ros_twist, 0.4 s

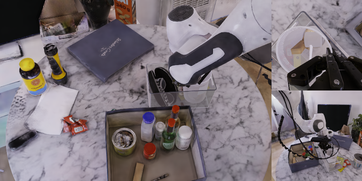R 552 -131 154, -6 -21 -97, -17 96 -20, 3. Camera 161 421 953, 48 -38 -79, -62 -78 0

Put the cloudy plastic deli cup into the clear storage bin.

twist: {linear: {x: 0.002, y: -0.001, z: 0.004}, angular: {x: 0.00, y: -0.01, z: 0.01}}
gripper: {position: 0.035}
